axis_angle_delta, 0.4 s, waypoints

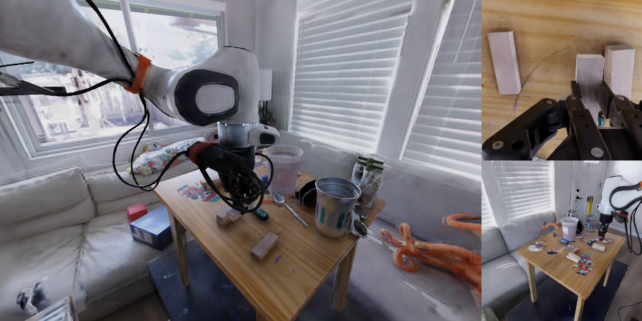R 485 -84 58, 0 0 -100, -1 100 0, 24. Camera 201 -384 356, 64 66 -38, 71 -70 -2

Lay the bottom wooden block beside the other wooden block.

position: -2.1 -3.9 -1.2; rotation: -0.07 -0.04 1.00 2.7; gripper: 0.0
